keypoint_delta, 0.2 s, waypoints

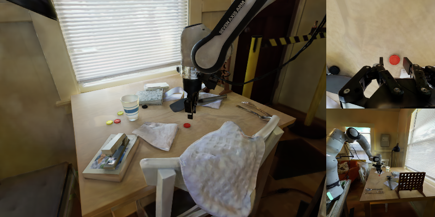R 103 381 650, 2 100 1, -40 2 -91, 48. Camera 441, -3 47 88, 100 6 0

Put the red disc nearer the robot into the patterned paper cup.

R478502497497501503495499493
